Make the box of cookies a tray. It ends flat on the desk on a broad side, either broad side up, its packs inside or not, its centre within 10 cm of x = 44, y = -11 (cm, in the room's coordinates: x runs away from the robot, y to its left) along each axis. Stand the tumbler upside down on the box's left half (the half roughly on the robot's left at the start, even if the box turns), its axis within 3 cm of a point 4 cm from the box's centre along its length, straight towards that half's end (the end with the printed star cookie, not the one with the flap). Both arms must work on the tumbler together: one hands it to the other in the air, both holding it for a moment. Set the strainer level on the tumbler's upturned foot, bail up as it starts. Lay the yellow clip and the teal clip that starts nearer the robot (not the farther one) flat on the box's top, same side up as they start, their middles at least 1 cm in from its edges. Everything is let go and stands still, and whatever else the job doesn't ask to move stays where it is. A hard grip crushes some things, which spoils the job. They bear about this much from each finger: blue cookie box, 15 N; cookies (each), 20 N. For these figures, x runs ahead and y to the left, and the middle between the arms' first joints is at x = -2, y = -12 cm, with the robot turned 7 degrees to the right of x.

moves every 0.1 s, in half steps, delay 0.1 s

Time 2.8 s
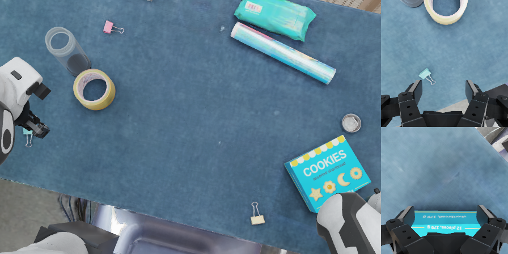C579 R596751251500600501412500453085e544606189 L406726301499600502579502438059e418608196

R504506501 L454562505499442496500
R502508500 L454564507497442497500
R500508500 L456564506497442497500
R500506500 L458566506498442499500
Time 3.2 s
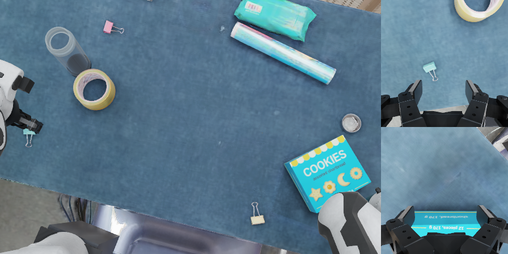C579 R597751251500600501412500453085e544606189 L398733302499600502593501462059e418606204

R499504502 L461566507498442499500
L467572508498448499500
L473572508500456498500
L479568509500464498500
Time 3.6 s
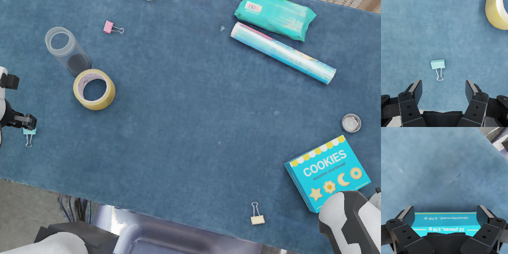C579 R597752251499600500411500454085e545607190 L392740302499600501599501487059e417605214

L488564509498476499500
L494556508498484499500
L498548509500492498500
L500540510500494498500
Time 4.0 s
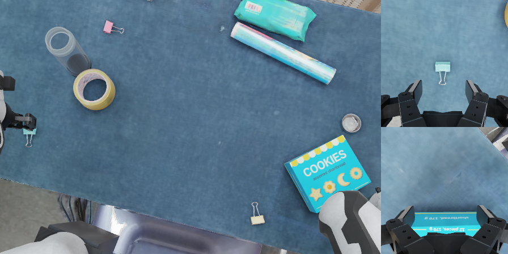C579 R597752251500600500411500454085e545607190 L389748302499600501600501498059e414605223

L500536508
L500532508
L498532509
L497532507
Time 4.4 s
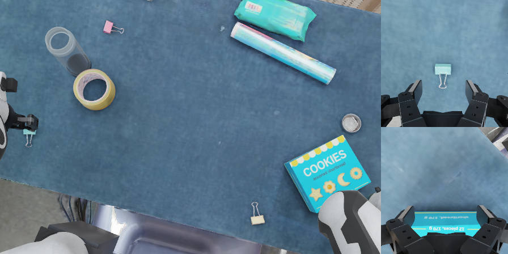C579 R597752252500600500411500454085e545607190 L389752302499600501600501499059e413605227

L499528506
L499522506
L499516506
L500512508
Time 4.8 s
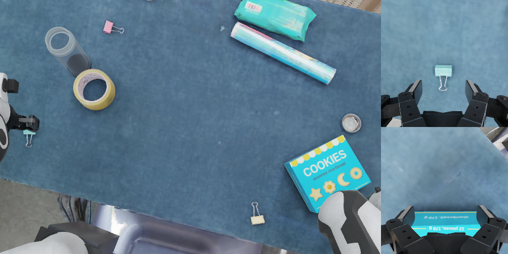C579 R597752252500600500411500454085e545607190 L389754302500600501600500499059e412605230

L499512506
L501512506
L501512504
L503508503
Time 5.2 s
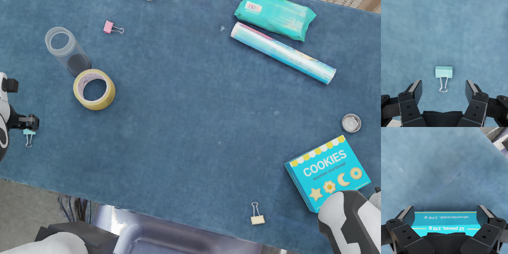C579 R597752252500600500411500454085e545607190 L388755303500600501600500500059e411605231

L503504503
hold
hold
hold
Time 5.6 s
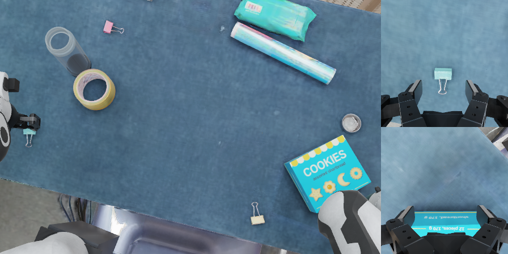C579 R597752252500600500411500454085e545607190 L389756303500600501600500500059e411606233

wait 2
R500526498 L499520502500502500500
R500552498 L497542507500506500500
R497574505 L497564505500506500500
R492588510 L499578502498506500500
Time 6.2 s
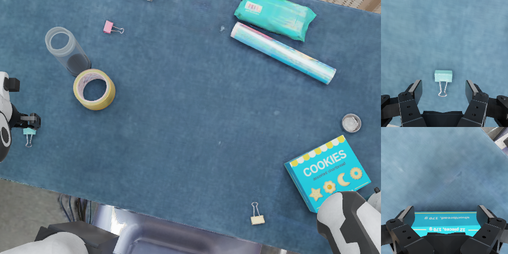C579 R597753252500600501411501454085e546607191 L388757304500600502600500501059e410606236

R488574526 L498564500498506500500
R484552539 L497544503498506500500
R482530564498488500500 L495524505498506500500
R480516583498480500500 L495510505498506500500
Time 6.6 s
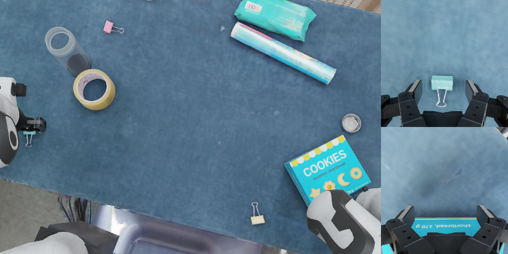C579 R594762253500600501411500453085e550610199 L389766303500600501600500501059e407609245

R475512596498472500500 L495504505499506502500
R472514601496468501500 L496502501500506502500
R475516586494468501500 L496502499
R472518583494466501500 L495504497
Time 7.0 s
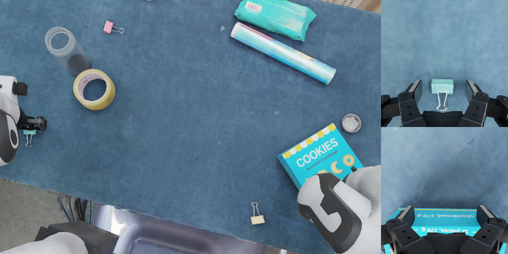C579 R590762266501600503417502445085e550612204 L389766304500600501600500499059e406610247

R470518581494462501500 L495504497
R474518572494466501500 L497504497
R466516576492464502500 L500502498500500500460
R461516577492462500500 L502500500500500500460
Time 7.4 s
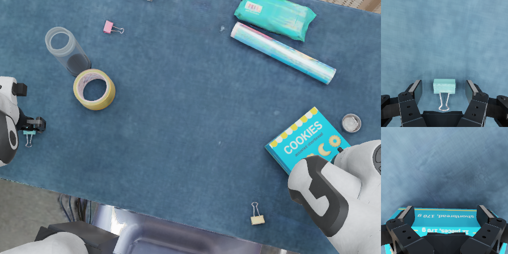C579 R585762277500600503425502434085e550614209 L388767304500600501600500498058e406610247

R465516570492466500500 L502498501500502500460
R457516572494464499500 L502496501500500500460
R453518573494464499500 L502496500500500500464
R460518565494466499500 L500496500500500500471
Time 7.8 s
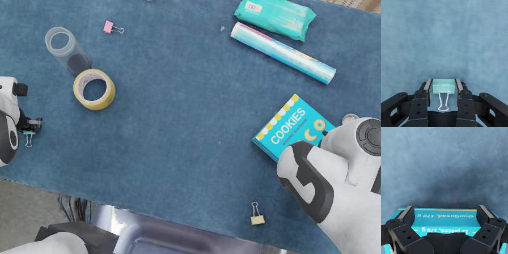C579 R578762288500600503436502423085e549616213 L388767304500600501600500498029e406610247

R452518567494464499500 L500496500500500500471
R448518568494462499500 L500496500500500500471
R453518560492466500500 L500496500
R446516560492466500500 L504472501
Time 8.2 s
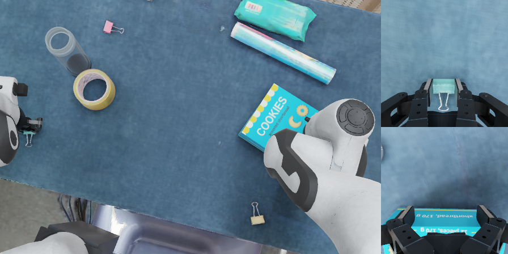C579 R570762297500600503448503415085e548618217 L388767304500600501600500498029e406610247

R442516561494464499500 L509448502
R449516555494466499500 L511440502
R446518550494466499500 L530424503500502500490
R447518547494468499500 L548418503500504498490
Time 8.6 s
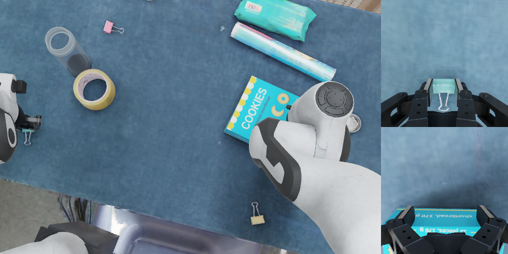C579 R561762305500600503460502408085e546620220 L389763305499600501600501497029e408608243

R445518546494466499500 L564414503
R459516536493474497500 L557432499
R459516534493474497500 L566438499500500498490
R454516533493472497500 L574442499498500499490
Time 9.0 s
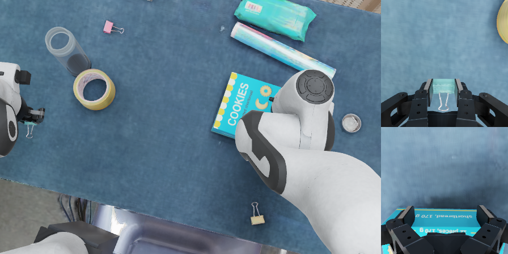C579 R552762310499600503471502404085e544621223 L395752308499600502600501493029e412606232

R447516535493468497500 L584442499498500499490
R458516530494474499500 L569454498
R461518528496476499500 L575462503498500499490
R467518524495478497500 L582470507498500499490
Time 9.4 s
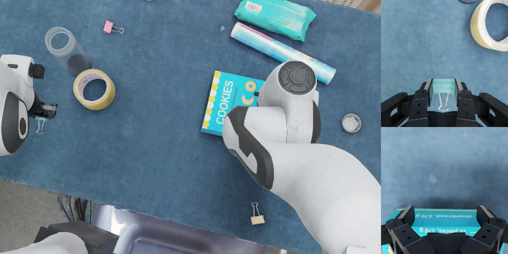C579 R544762314499600502481502402085e542623225 L405745309499600502599501490029e416605224

R466518522495476497500 L593476511498500499490
R474516519493480497500 L578482510
R472516519493480497500 L582488509498500499490
R472514519493478497500 L585492511
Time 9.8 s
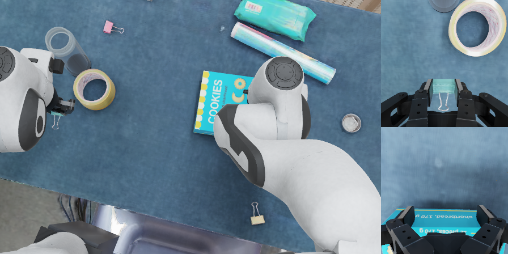C579 R539762316499600502488502401085e541624227 L416742312499600502599502486029e418605222

R470514521495478497500 L596496514495500497490
R475516518495480497500 L578498510
R485516514495486497500 L583502513495498497490
R494516508493488497500 L586506517495498497490
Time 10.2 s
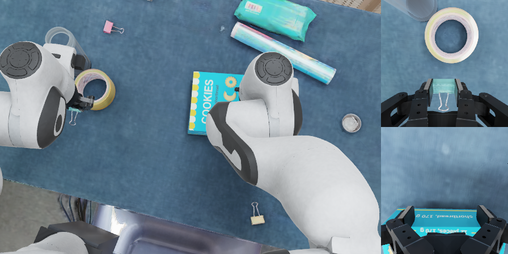C579 R534762318499600502495502400085e540624228 L427741314499600503599502484029e419605223

R497516507493492497500 L597506518493500497490
R501516506495492497500 L581508514493500497490
R515502501496492499500 L586508515493500497490
R526490498496492499500 L588508516493500497490
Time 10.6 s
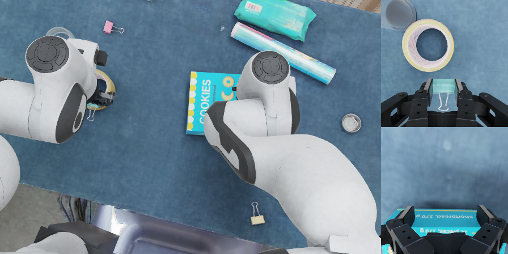C579 R533762319499600502496502400085e540624228 L438741317499600503598502481029e421605226

R539476493496492499500 L597508518494500499490
R539476493496494499500 L579508514494498499490
R535472475493504497475 L582508516494500499490
R529472456493512497475 L582508518
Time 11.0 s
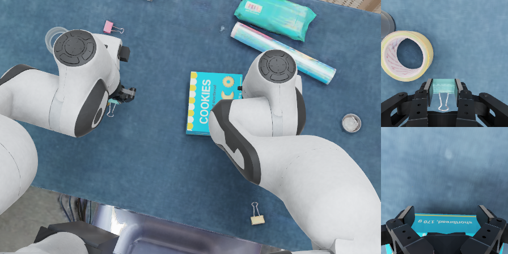C579 R537760319500600502497502400083e541624227 L451741319500600503598500479029e422606231

R525472439492520500478 L591508522494502501490
R519478442494520499487 L574508518
R516482428493524497500 L580508518494502501490
R512486419493528497500 L583508520494502501490
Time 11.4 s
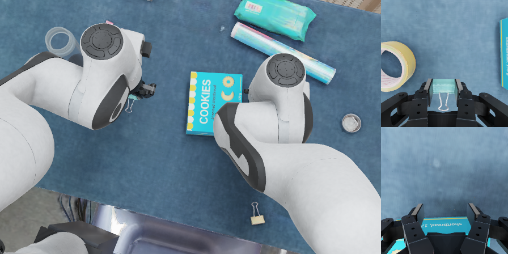C579 R539757314500600501489501401059e541620223 L462741322501600503597500477029e424607236

R509490407493532497500 L591508522495502503490
R507490424493526497500 L576508517
R506490422495528497500 L580508518494502501490
R506490422498530499500 L585508519
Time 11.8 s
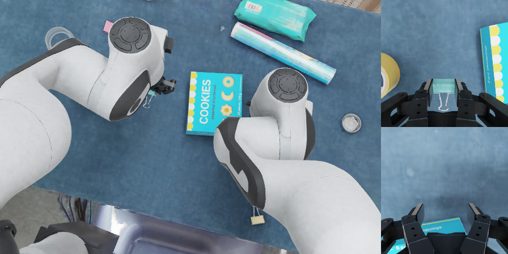C579 R540756304500600497476498403059e539616217 L473741325501600503597500474029e425608242

R507490414498534499500 L594506523496502501490
R506492429498526499500 L576506519
R505490425497528497500 L580508518497502503490
R503490423499530496500 L583508520
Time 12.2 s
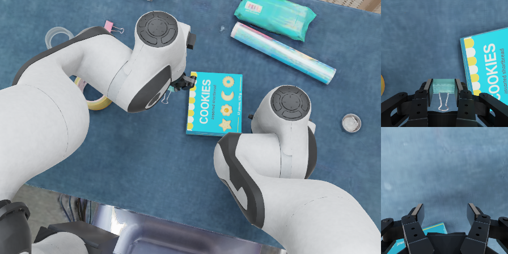C579 R541755294500600495463496407059e538613211 L485741327501600503596500471029e428611248

R502490413499534496500 L594506523495502503490
R500492432500526498500 L574506519
R503490423500528498500 L564506518
R503488417499534496500 L553506516496500501490
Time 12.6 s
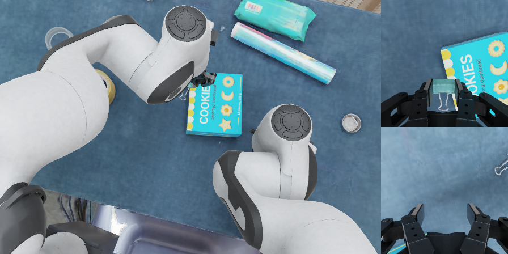C579 R541755283500600494450495414059e536610205 L496741330501600502595500469029e431614254

R503490415497534497500 L544506514
R501488407497536497500 L531504509
R499488402497538497500 L520502506
R501488409499536496500 L509502502497496503490
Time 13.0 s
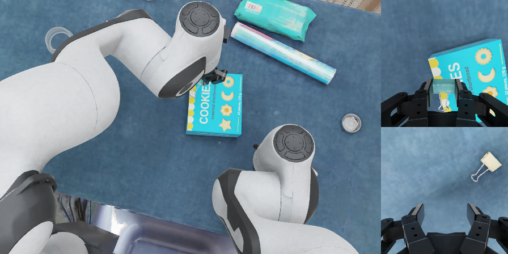C579 R541754272500600492436494423059e534608197 L502742331501600502594499467029e433616257

R501492409499536496500 L504500501497496503490
R501494416499534496500 L504500501497496503490
R501498424500530498500
R501498434500526498500 L504500501
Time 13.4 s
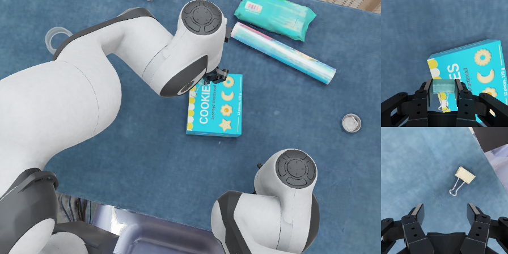C579 R541754260499600490424493436059e532606189 L502742332501600501595500468029e433617258

R502498454501518498500 L504500499
R502498465501516498500
R501500469501514498500
R501502471501514498500
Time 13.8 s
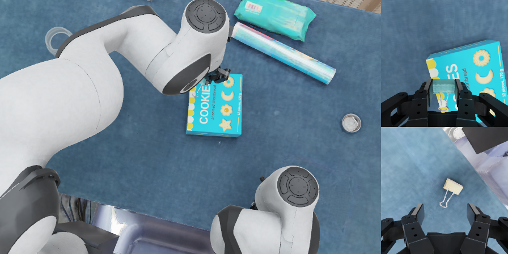C579 R541754253499599490418493443059e531605183 L503742332500600500595500469029e433617259

R502502473500512498500
R500502475500510498500
R501502477500510498500
R501502477500510498500
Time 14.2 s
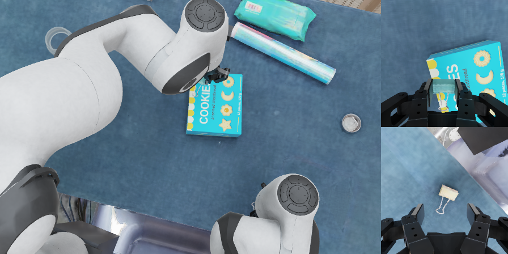C579 R541755249499599489415493448059e530605181 L503742332500600500595500469029e433617259

R502502481501510498500
R501500485502506500500
R502500491
R501498494
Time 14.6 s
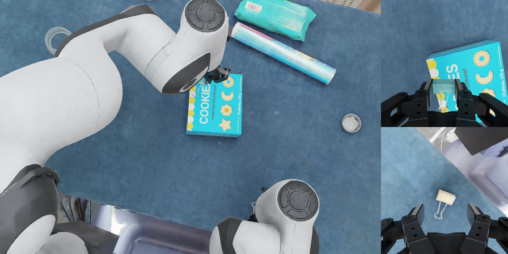C579 R541755247498599489413493451059e530605180 L503742332500600500595500469029e433617259

R501498498
hold
hold
hold
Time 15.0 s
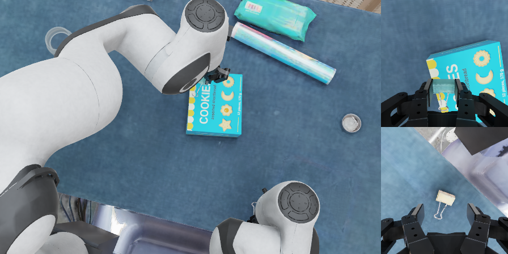C579 R541755247498599490413494451059e530605180 L503742332500600500595500469029e433617259

hold
hold
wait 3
R500504498500514498500 L504520499
R500508498499526496500 L506540499
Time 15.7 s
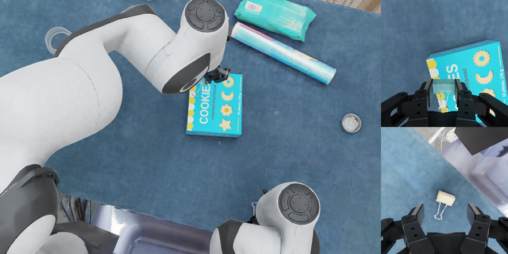C579 R541755246499599490413494452059e529605179 L503742332500600500595500469029e433617259

R500512498499540494500 L512558499
R500516498499548494500 L519570502
R499526496499550494500 L520556506
R499534496497548495500 L516538508
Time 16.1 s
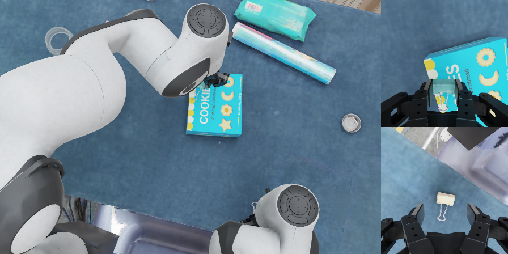C579 R541756246499600491405496469059e529605180 L503748331499600499594500467029e434619262

R498560492497534497500 L513520511504496499490
R498580492496520499500 L511506514506496499490
R497572495496508501500 L512502516506496499490
R497556497494502501500 L511502512
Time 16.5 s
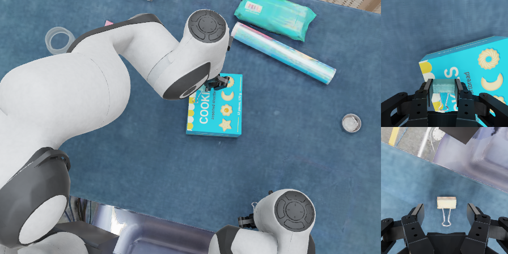C579 R541761245500600492401499486059e531605185 L503752330499600499595500467029e435621264

R496536501 L508504508
R496520507 L505506505
R497512513 L502506501500498500517
R499510513 L500504500500500500517
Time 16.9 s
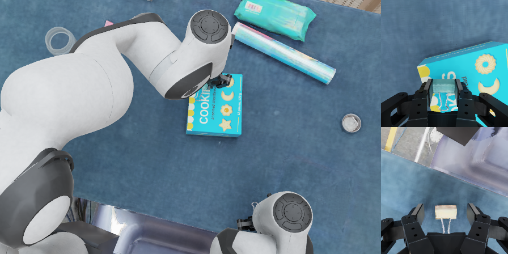C579 R541766243499600491401498487059e533606193 L505752332500600501595501469029e436621264

R498510511 L498476500500500500517
R499510504 L498448500500500500510
R499508502498500500460 L476428504500502500540
R500504500498500500460 L453412501498504500539
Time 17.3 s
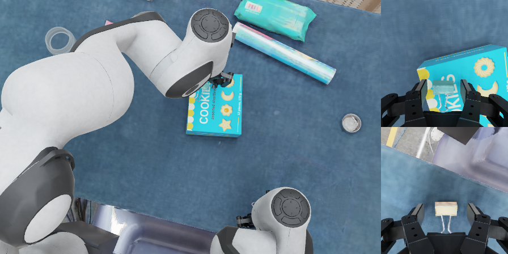C579 R541767245499599490401498486058e534607195 L505750333500600502595501469046e436621264

R500500500500500500460 L436410497496506501539
R500498500500500500460 L417420495494508501533
R500496498500500500462 L403436490494508499524
R500496498500500500470 L398450485494510499514
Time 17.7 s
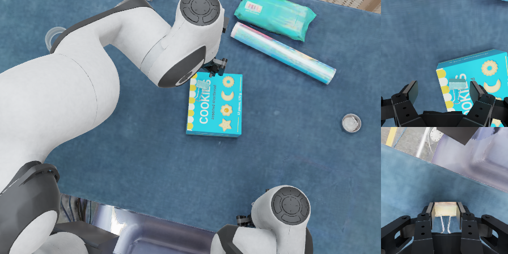C579 R540767245499599489401497486030e535607196 L499740338500600504595502468075e433617259

R501494498500500500471 L393456482494510499505
R501494498500500500471 L393458480494510499500
R501494498 L395456482494510499500
R500474502 L395456482494510499500
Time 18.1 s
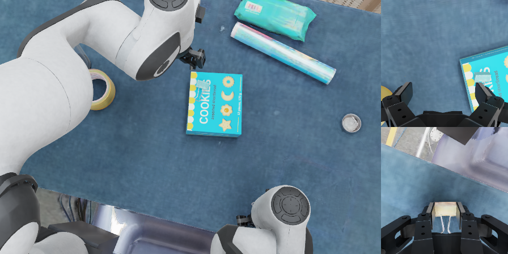C579 R540767245499599489401497486029e535607196 L485734341500600503594501465085e428613254

R499456504 L395454483494512499500
R498438509 L397456483494512499500
R493422524 L401456482496510499500
R487412540 L403458482496510499500
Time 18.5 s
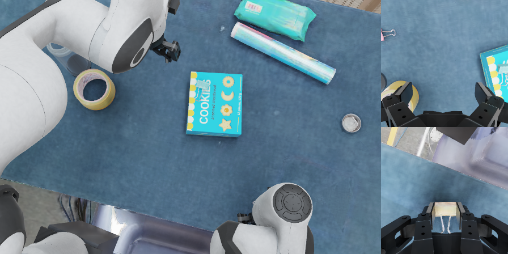C579 R541764246499599489401498488029e533606192 L471729344499600503592502462085e425611249

R481408552 L405460479495510497500
R483428541 L430468475493510497500
R480436546 L430468475493510497500
R477442551 L429468478493510497500
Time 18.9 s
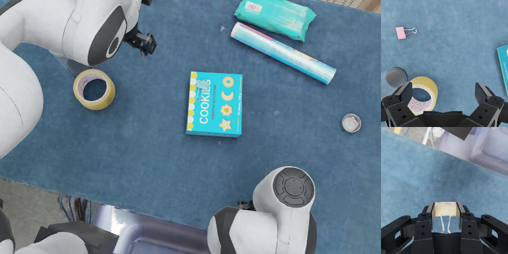C579 R540753254501600490401499487029e529605183 L458724346498600503591503459085e422609245

R471440562 L421464479495510497500
R475452549 L435470478495508495500
R471460558 L433470479495508495500
R468472567 L431470477495510495500
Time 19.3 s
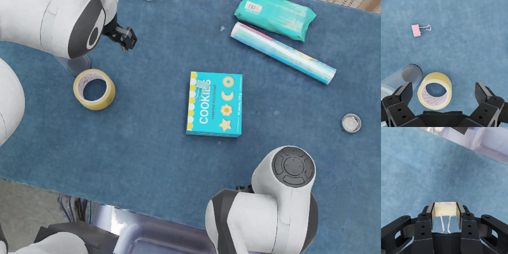C579 R539745262501600491401500485029e528605182 L448721348498600503590503457085e420608242

R465478580 L424468481495510495500
R470488565495502503490 L439472477495508495500
R473498570495502503490 L436476480495508495500
R475504576494500501490 L434480483495510495500
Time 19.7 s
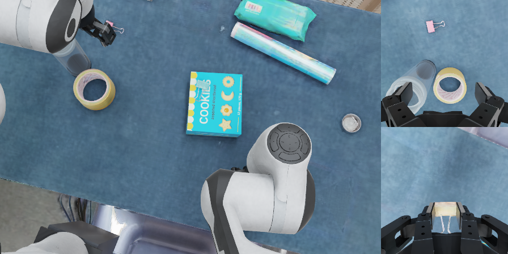C579 R535741273500600492401499486029e529605186 L437718350497600503589504455085e419607241

R475506588494500501490 L425482487494510493500
R478508571494500501490 L441486485494510493500
R477508575492500502490 L447488486494508493500
R478510579492500502490 L456490488494508493500
